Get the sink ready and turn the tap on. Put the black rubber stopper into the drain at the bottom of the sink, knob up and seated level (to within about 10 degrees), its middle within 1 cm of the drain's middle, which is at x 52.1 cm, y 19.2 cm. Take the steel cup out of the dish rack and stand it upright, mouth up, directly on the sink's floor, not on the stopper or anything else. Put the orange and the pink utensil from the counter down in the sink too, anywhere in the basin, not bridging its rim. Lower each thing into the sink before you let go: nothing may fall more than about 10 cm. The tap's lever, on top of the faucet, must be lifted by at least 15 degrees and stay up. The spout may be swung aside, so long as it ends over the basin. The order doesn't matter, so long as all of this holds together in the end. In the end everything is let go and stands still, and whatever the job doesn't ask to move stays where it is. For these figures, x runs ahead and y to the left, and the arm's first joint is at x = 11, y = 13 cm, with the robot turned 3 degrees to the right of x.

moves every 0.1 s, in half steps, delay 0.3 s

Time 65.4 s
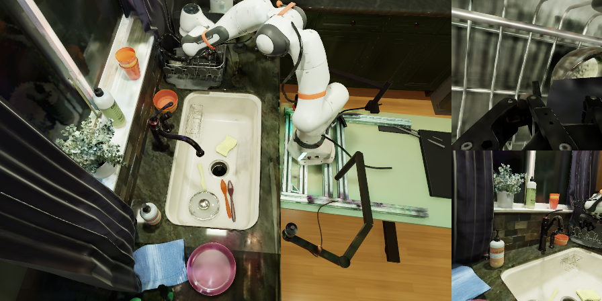C563 R443785528480597511402481489035e545676457

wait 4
R503498498500500500465
R502498499500500500465
R502498499500500500468
R502498499500500500477
R502498499500500500486
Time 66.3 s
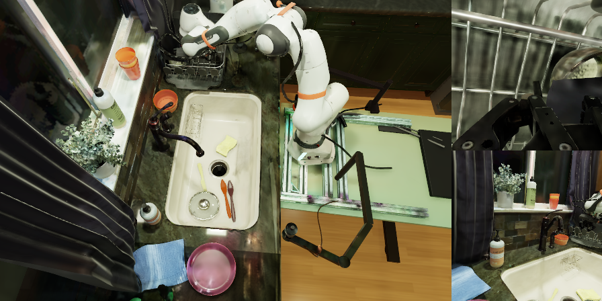C563 R443785528480597511402481489024e545676457

R503498498500500500495
hold
hold
hold
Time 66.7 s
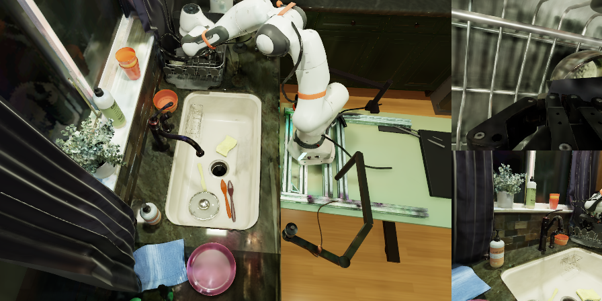C563 R443785528480597511402481489004e545676457

hold
hold
hold
hold
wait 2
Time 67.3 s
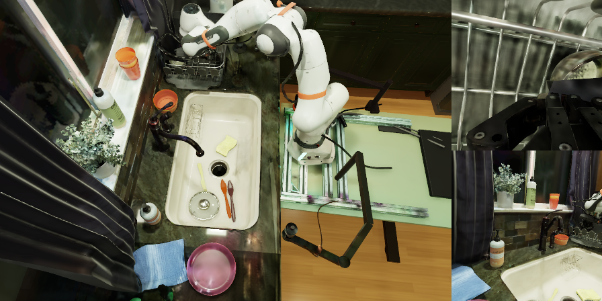C563 R443785528480597511402482489004e545676457

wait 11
R498458504
R499414506
R499374506
R501352502
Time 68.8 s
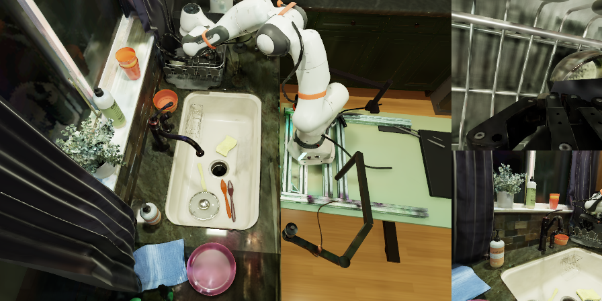C563 R443783528480597512402481489004e547674456

R509348492
R515356483498498497497
R533398462498496497497
R548436445498494497497
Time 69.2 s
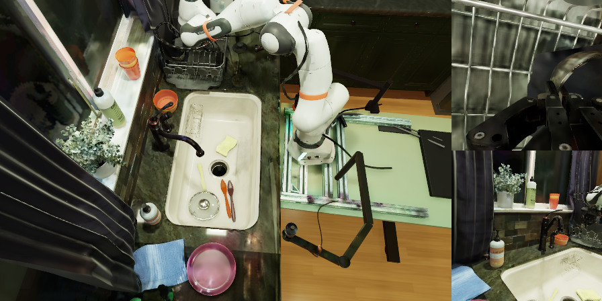C563 R443765529479597513403480489004e550670452

R558468435497494495497
R570492424497494495497
R575500421498494497497
R577504420499494498497
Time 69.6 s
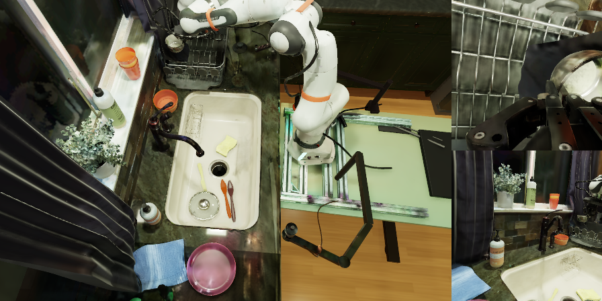C563 R447751523478597512403480486004e556663446

R575502421502494499497
R575502421503494501497
R572500423503494501497
R573500425503494501497
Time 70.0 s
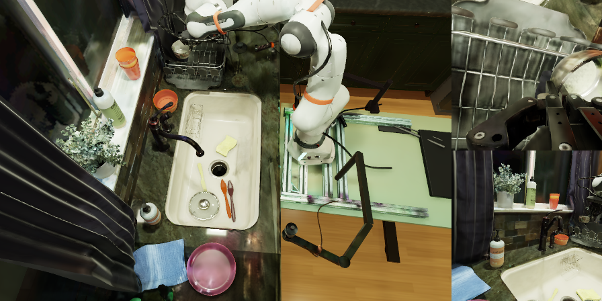C563 R458751511480598509403482483004e564656436

R573498425503494501497
R570498427504494502497
R569502425504494502497
R568506424504494502497
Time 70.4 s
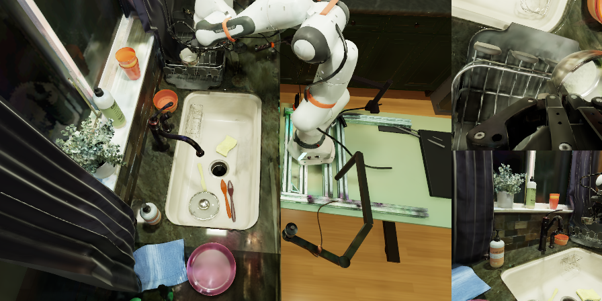C563 R468752499480598508404482479004e572652426

R564510426504494502497
R557522426504494502497
R551532427504494502497
R544540432504494502497
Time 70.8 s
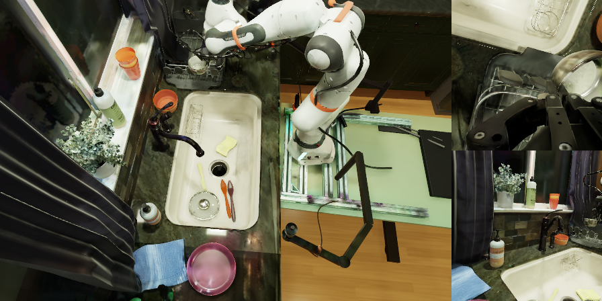C563 R478754489480598507404482476004e579650416

R533554441504494502497
R523564447504494502497
R516570454504494502497
R506578461502494503497
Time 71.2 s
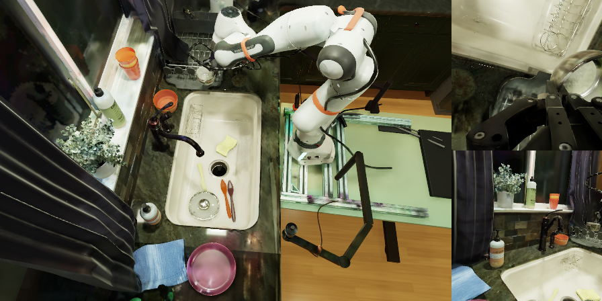C563 R485760480480598507405482474004e584650410

R497582466502494503497
R489586471502494503497
R482592476
R478596476
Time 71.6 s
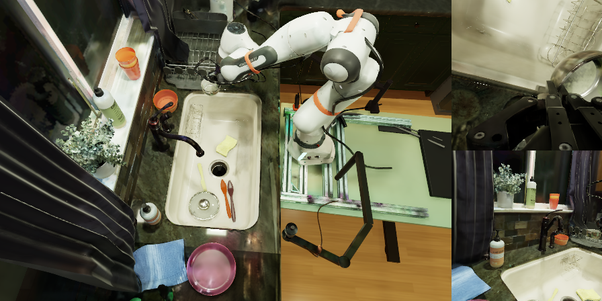C563 R489773473479598508406482471004e583650410

R476596477498496501497
R473598477
R473600477498496501497
R473600477
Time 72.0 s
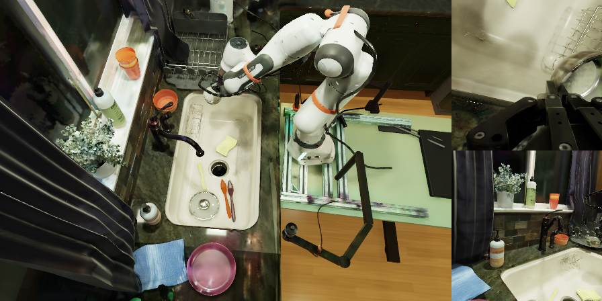C563 R490785470479597509406483469004e578650415

R473602477498496501497
R473604479
R473604479498496501497
R472606482
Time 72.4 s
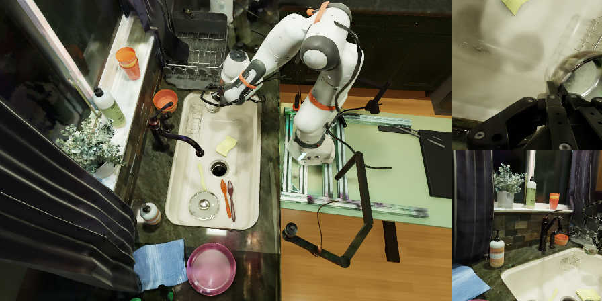C563 R490799468479597508407483468004e568653424

R473610487
R470608491
R469610496
R468614499
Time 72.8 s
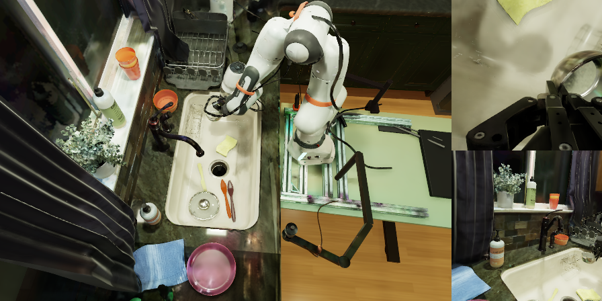C563 R491814464479598507407483466004e556659435

R468614502
R468616502
R468612502
R469604500
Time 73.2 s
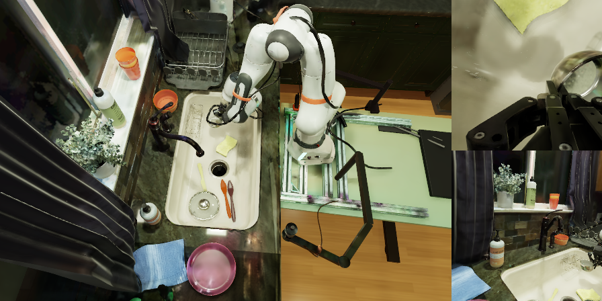C563 R490828464480598507407483466004e545668443

R469590500
R471576499
R471564499
R473554498
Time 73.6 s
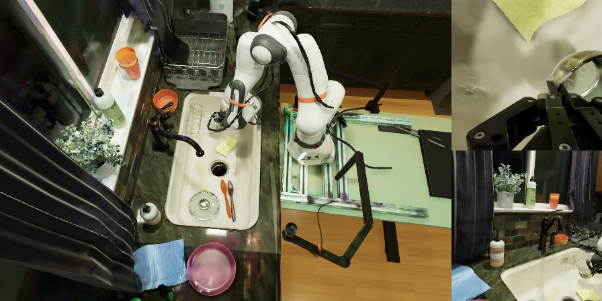C563 R490839464480598507407483467004e537677449

R473546498
R476540499
R476538499
R477536498
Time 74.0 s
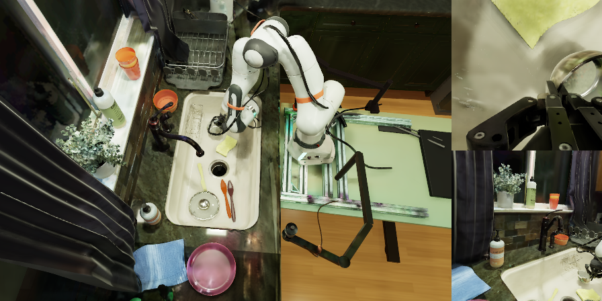C563 R490846464480598507407483467004e532684452

R477536498
R479532497
R479526497
R479522497
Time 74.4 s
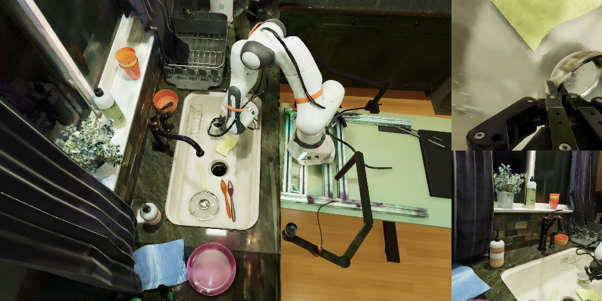C563 R489849464480598507407483467004e530687453

R479518497
R479516497
R483514496
R489510498
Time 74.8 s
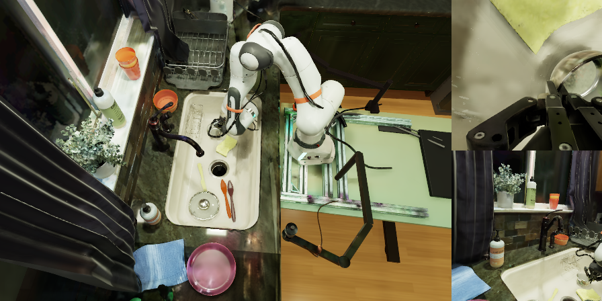C563 R489851464480598507407483467004e529689453

R494506499
hold
hold
hold
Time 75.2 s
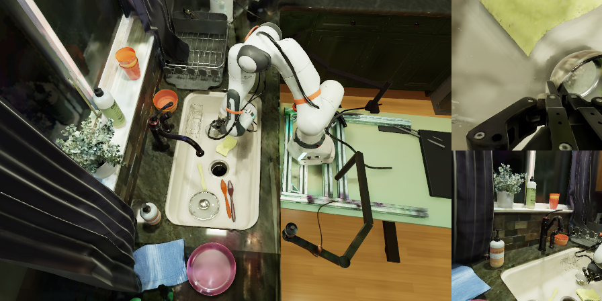C563 R486853464478597507408482466004e528691453

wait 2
R503500501500498500527
R503500501500498500527
R503500501500500500525
R502498499500500500515
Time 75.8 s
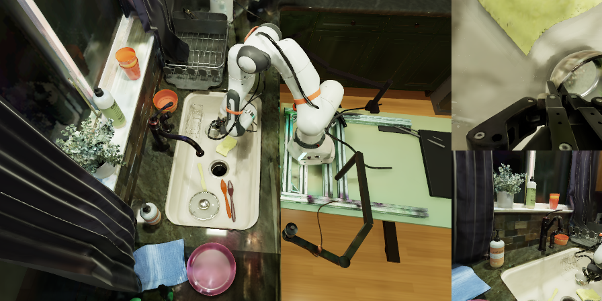C563 R486853464478597507408482466010e528691453

R502498499500500500507
hold
hold
hold
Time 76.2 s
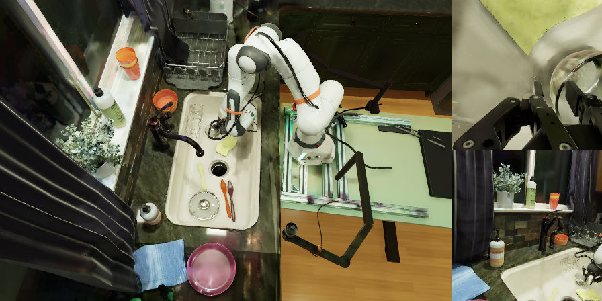C563 R487853464478597507408482466031e528691453

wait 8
R511454498
R521412496500498500500
R533372503500490496500
R546348509498482489500
R557338516496474483507
R565334520497470481507
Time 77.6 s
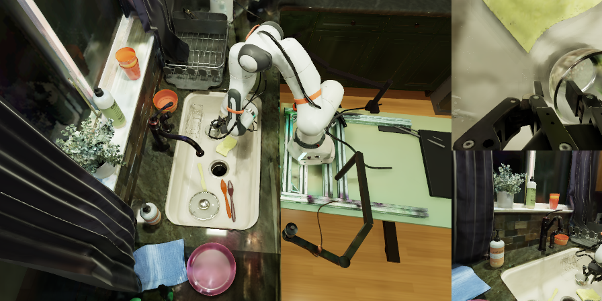C563 R487846464478597508408482465031e532684451

R570336524497468481509
R573340525500466481500
R571346537502464480506
R569354549503464482500
